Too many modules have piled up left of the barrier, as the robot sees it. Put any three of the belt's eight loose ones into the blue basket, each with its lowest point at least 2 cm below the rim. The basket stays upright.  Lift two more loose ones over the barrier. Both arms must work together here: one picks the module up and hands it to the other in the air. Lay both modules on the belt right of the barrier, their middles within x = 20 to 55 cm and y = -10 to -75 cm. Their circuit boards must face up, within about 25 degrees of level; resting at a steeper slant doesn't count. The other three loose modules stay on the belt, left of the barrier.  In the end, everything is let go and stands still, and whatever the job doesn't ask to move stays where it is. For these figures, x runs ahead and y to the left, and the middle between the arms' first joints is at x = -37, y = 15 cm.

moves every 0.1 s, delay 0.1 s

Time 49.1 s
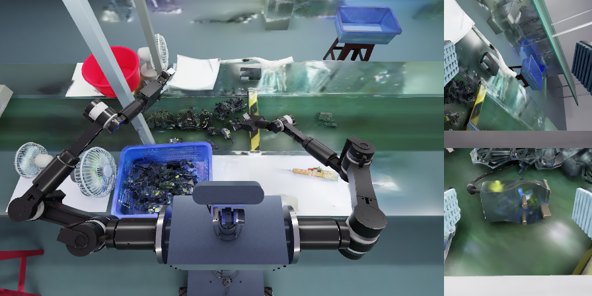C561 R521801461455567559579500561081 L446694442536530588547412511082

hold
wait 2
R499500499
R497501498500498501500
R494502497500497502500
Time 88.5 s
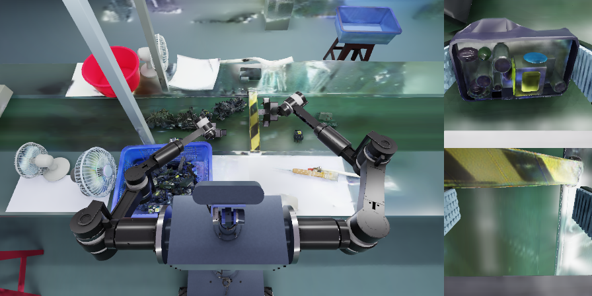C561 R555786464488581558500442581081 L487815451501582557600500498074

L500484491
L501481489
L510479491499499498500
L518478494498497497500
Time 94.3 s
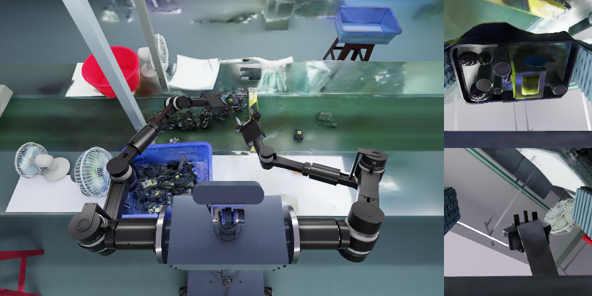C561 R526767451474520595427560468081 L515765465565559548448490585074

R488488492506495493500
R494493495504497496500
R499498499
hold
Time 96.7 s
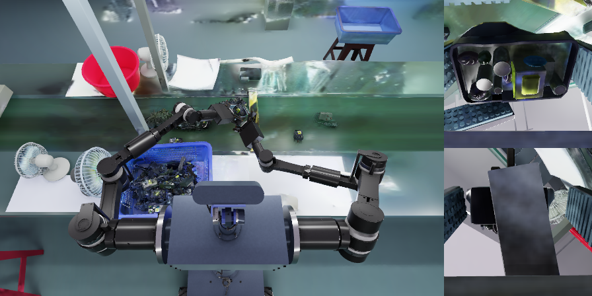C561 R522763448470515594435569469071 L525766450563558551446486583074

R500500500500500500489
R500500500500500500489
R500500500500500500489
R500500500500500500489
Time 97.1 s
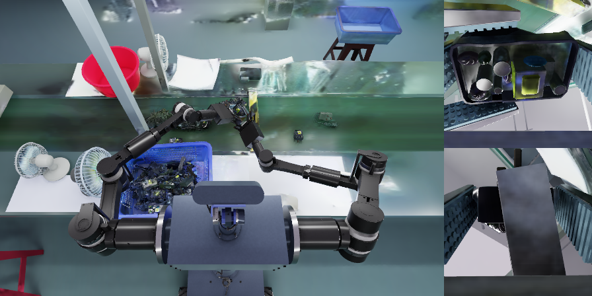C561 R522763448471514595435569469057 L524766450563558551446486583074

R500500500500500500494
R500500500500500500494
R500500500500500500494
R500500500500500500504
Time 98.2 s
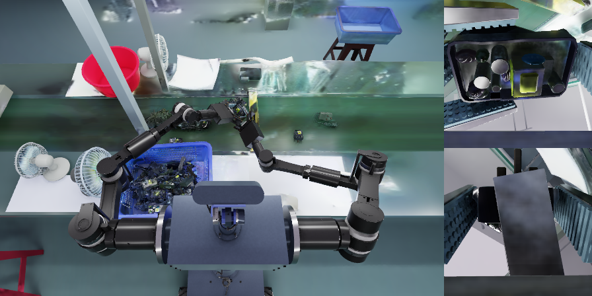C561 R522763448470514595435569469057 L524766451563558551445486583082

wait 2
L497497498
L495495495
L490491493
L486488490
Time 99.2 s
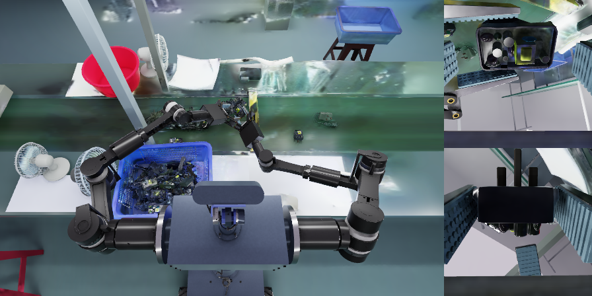C561 R522763448470514595435569469057 L516757443564558551445487583082

L493495497
L497499500
hold
hold
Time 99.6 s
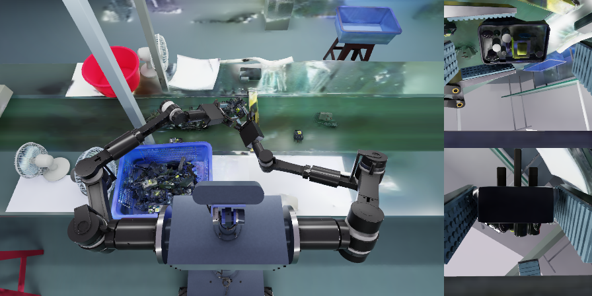C561 R522763448470514595435569469057 L513755442563558551445486583082

hold
R506506501497502502500
R525522504491507508500
R548541506484513515500
R567556504479520521500
R578563497478525524500
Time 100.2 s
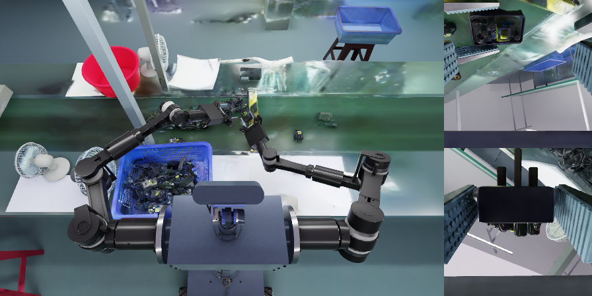C561 R536776449480527594419550469057 L513755442563558551445486583082

R581565489478528525500
R578561482480529524500
R567550479483527521500
R550537480488521516500
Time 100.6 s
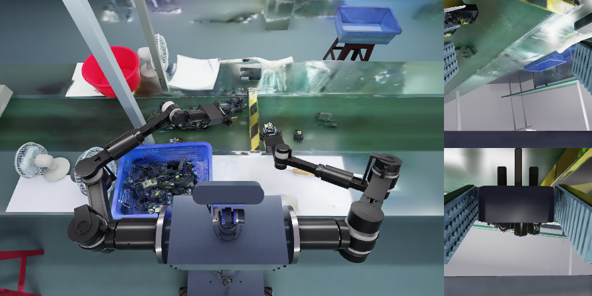C561 R569803444503553585400508499057 L513755442563558551445486583082

R530521487493513509500
R512508495497505503500
hold
hold
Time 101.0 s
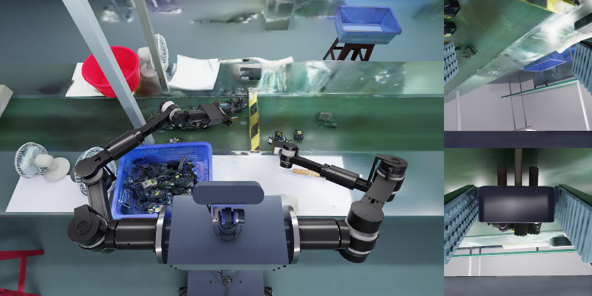C561 R581812439510562578401496516057 L513755442563558551445486583082

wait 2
R499501500
R499502500
R500502500
R500502500
R500502500
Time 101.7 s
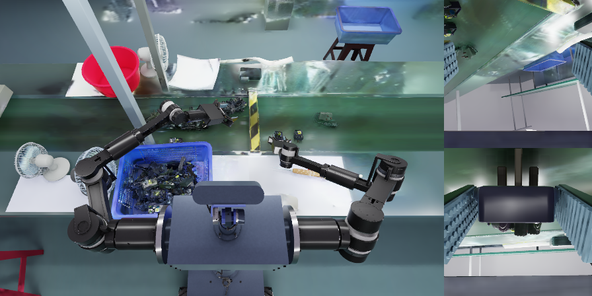C561 R581812439510562578401496516057 L513755442563558551445486583082

R499502500
R499503499
R499503499
R500503500
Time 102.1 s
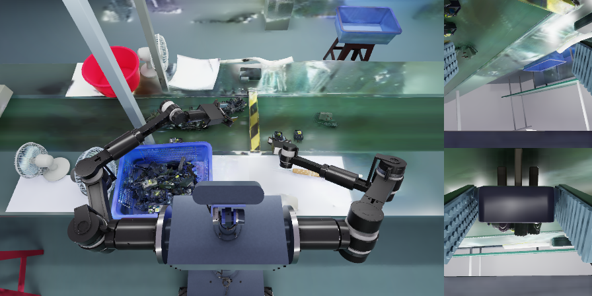C561 R581813439510562578401496516056 L513755442563558551445486583082

R500503500
hold
R499501500
R499502500
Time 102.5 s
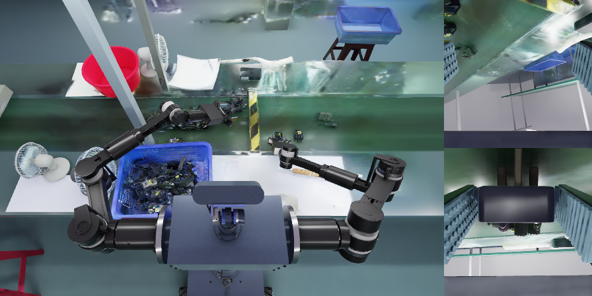C561 R581813439510562578401496516056 L513755442563558551445486583082

R499503500
R500503500
R500502500
hold
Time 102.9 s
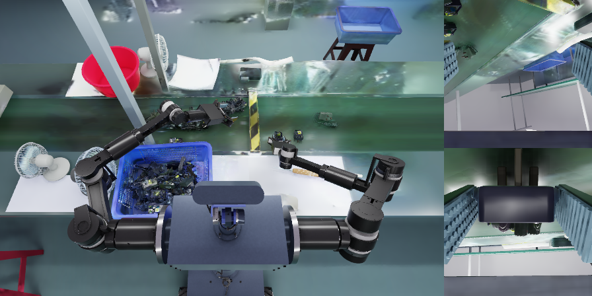C561 R581814440510561579401497515056 L513755442563558551445486583082

R500500500
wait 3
R500500500500500500526
R500500500500500500526
R500500500500500500521
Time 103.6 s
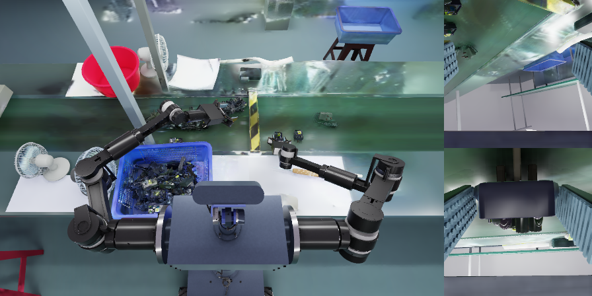C561 R581814440510561578401497516067 L513755442563558551445486583082

R500500500500500500507
hold
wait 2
R499495495
R499490488
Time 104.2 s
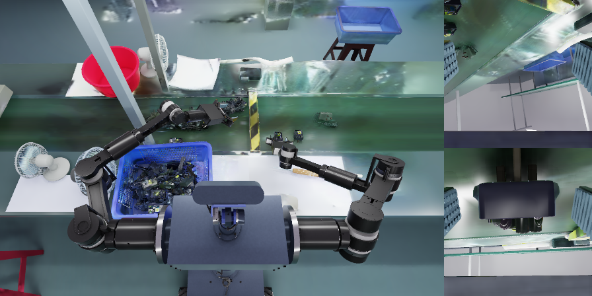C561 R581814439510561578401496515080 L513755442563558551445486583082

R495484480
R493478474
R482474473
R473471474
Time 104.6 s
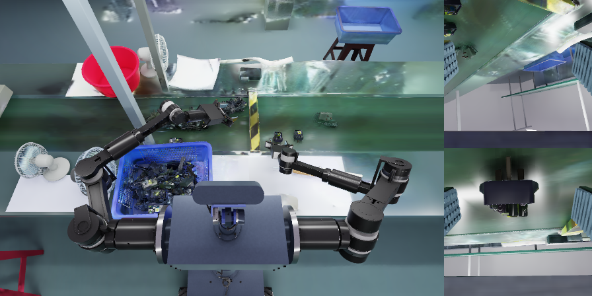C561 R577807429510562578401497516080 L513755442563558551445486583082

R466470475
R465471476
R471476480
R477481484
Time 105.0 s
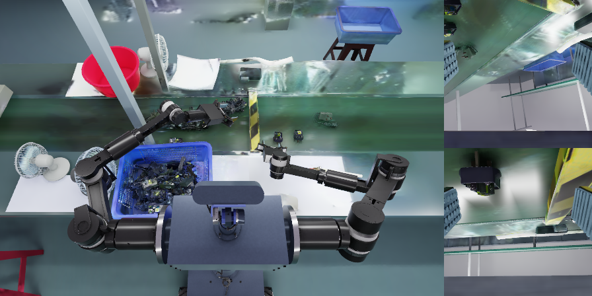C561 R564795419510562578401497516080 L513755442563558551445486583082

R488490492
R496497499
hold
hold
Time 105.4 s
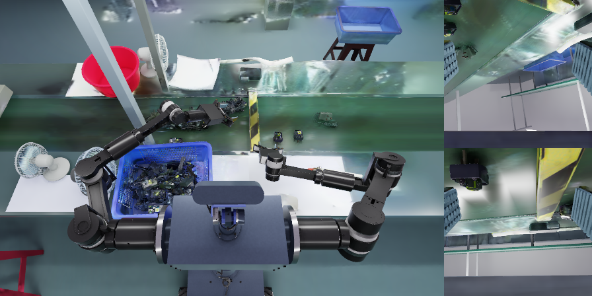C561 R559791416510562578401496515080 L513755442563558551445486583082

hold
hold
hold
hold
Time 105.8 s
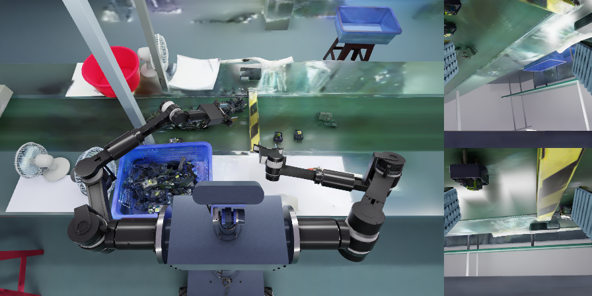C561 R559791416510562578401496515080 L513755442563558551445486583082

hold
hold
hold
hold
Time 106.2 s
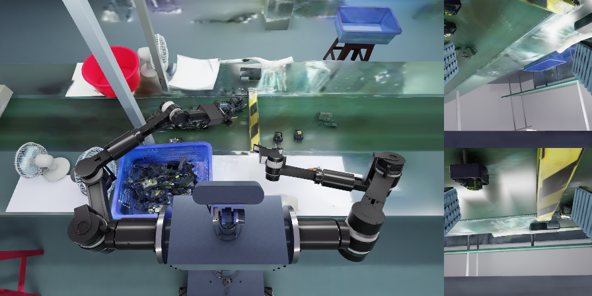C561 R559791416510562578401496515080 L513755442563558551445486583082

hold
hold
hold
hold
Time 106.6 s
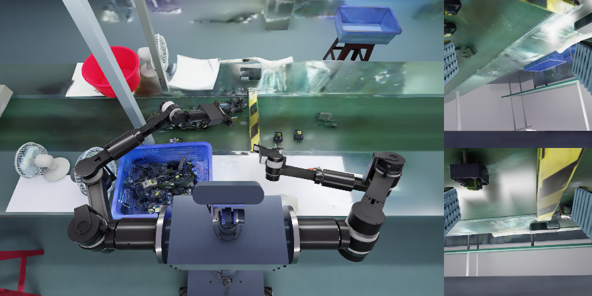C561 R559791416510562578401496515080 L513755442563558551445486583082

done
